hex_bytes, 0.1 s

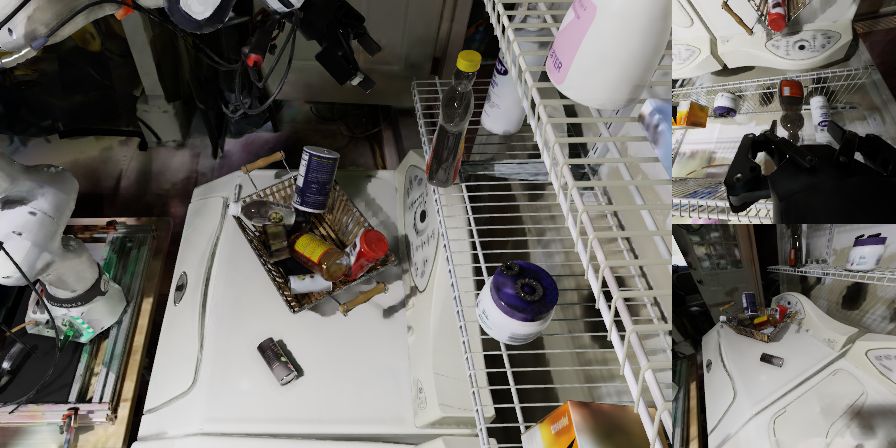R 63 506 685, 71 69 -10, 14 0 99, 84. Camera 1022, 0 80 60, 100 0 0

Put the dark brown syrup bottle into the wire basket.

7DB80680A7FE7E97FF000
